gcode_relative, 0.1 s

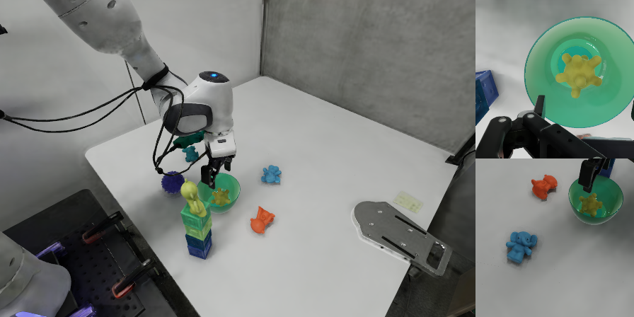R 516 -11 139, -1 0 -100, 97 25 -1, 88. Camera 191 -414 706, 52 52 -68, 71 -70 1

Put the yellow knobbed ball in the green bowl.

M2
